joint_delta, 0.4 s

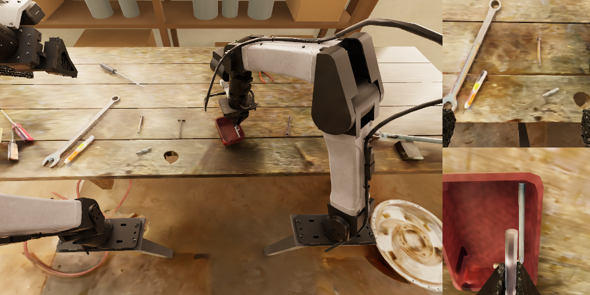R joints 36 124 103 -69 0 21, 333 -63 58, -2 -1 -100, 25 -97 0, 10. L joints 12 77 98 -85 6 11, 274 352 300, 45 -1 -89, 0 -100 1, 94. Camera -83 1 556, 54 -2 -84, -2 -100 1

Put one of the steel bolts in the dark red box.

R504501501502503486490
